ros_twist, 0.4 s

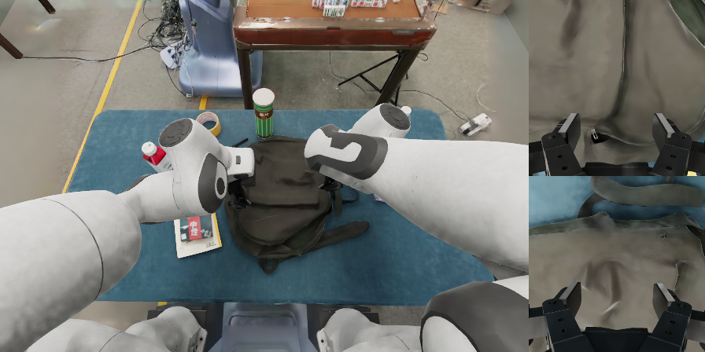R 447 -187 119, 3 25 -97, -100 -2 -4, 62. L 382 44 158, 0 -30 -95, -100 -3 1, 62. Camera 130 -28 851, 40 3 -92, 1 -100 -2

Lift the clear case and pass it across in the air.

right_twist: {linear: {x: -0.005, y: -0.147, z: -0.016}, angular: {x: 0.03, y: 0.02, z: -0.08}}
right_gripper: {position: 0.062}
left_twist: {linear: {x: 0.000, y: 0.000, z: 0.000}, angular: {x: 0.00, y: 0.00, z: 0.00}}
left_gripper: {position: 0.062}
